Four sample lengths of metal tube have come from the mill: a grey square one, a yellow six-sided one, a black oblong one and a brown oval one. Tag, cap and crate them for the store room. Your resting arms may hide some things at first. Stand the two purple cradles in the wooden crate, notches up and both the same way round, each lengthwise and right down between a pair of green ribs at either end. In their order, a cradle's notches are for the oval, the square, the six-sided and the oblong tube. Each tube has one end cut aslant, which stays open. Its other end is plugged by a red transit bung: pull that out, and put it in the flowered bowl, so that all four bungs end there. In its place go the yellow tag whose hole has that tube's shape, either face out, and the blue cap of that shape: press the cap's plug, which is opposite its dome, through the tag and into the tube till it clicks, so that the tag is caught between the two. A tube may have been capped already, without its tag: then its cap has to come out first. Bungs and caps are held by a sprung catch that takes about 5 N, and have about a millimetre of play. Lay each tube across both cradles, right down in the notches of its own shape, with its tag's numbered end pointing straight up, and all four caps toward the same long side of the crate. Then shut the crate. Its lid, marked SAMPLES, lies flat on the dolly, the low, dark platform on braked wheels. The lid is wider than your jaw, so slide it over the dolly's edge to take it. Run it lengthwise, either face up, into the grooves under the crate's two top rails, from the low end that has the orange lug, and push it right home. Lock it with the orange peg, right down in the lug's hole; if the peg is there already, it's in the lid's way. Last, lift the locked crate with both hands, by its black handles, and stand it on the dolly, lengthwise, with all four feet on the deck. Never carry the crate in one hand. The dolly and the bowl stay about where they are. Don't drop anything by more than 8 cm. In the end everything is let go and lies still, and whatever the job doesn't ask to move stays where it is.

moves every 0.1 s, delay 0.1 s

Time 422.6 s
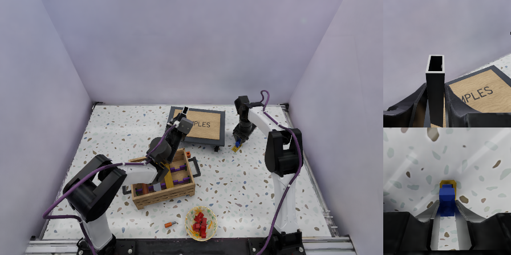C552 R565714394520596520573499432019 L496656387535475590591533474020

R500505495
R500505495
R500505495
R500505495
R500505496
R500504496
R500503498
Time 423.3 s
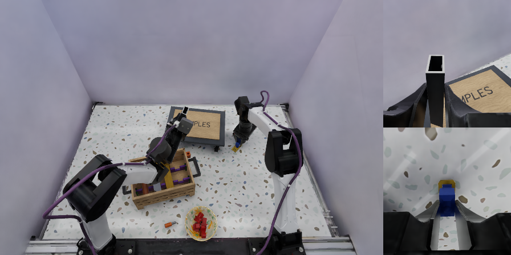C552 R565714394520596520573498432019 L496656387535475590591533474020

R500503498
R499502499
R499502499
R499502499
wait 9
R500501499499500500526
R500501499499500500526
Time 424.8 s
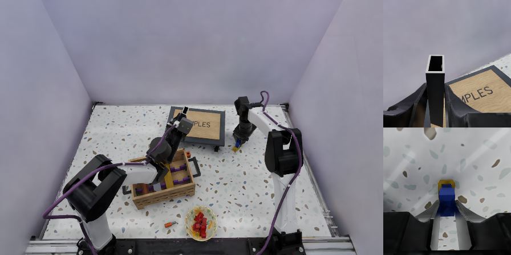C552 R565714393520596519573498432020 L496656387535475590591533474020

R500501499499500500524
hold
hold
hold
